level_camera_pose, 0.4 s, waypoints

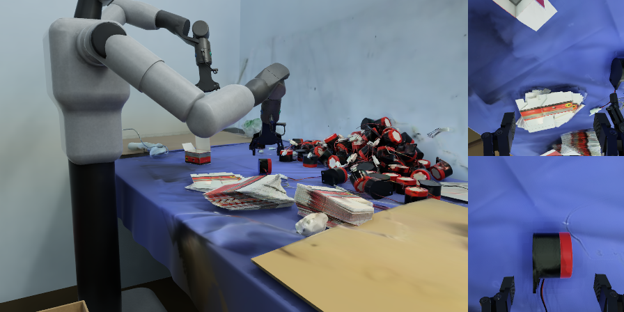R 106 234 1330, -2 85 53, 100 0 3, 72. L -91 84 1471, 11 96 -24, 99 -10 4, 72. Camera 314, 0 18 98, 100 0 0
R526558582498585553600500503072 L477521618511596476599490504072

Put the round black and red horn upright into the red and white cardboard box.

R526561586499592540600500503072 L477521618511597476599490504072
